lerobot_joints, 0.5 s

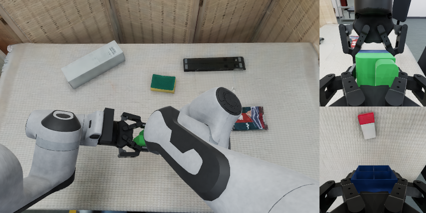R joints 21 1 4 -144 48 146 28, 421 1 144, -1 45 -89, -100 -3 0, 60. L joints 20 6 -23 -145 -78 115 102, 420 37 169, 0 -91 -42, -100 -1 1, 60. Camera 234 -12 857, 39 2 -92, 1 -100 -2
{"right_j1.pos": 20.9, "right_j2.pos": 0.7, "right_j3.pos": 3.7, "right_j4.pos": -144.2, "right_j5.pos": 48.4, "right_j6.pos": 146.0, "right_j7.pos": 27.5, "right_grip.pos": 71, "left_j1.pos": 20.1, "left_j2.pos": 6.2, "left_j3.pos": -22.5, "left_j4.pos": -145.0, "left_j5.pos": -77.7, "left_j6.pos": 115.0, "left_j7.pos": 102.0, "left_grip.pos": 70}

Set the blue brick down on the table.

{"right_j1.pos": 19.0, "right_j2.pos": 0.9, "right_j3.pos": 2.3, "right_j4.pos": -145.2, "right_j5.pos": 48.1, "right_j6.pos": 145.5, "right_j7.pos": 24.4, "right_grip.pos": 24, "left_j1.pos": 23.7, "left_j2.pos": 1.0, "left_j3.pos": -18.4, "left_j4.pos": -144.8, "left_j5.pos": -69.1, "left_j6.pos": 110.6, "left_j7.pos": 97.6, "left_grip.pos": 23}
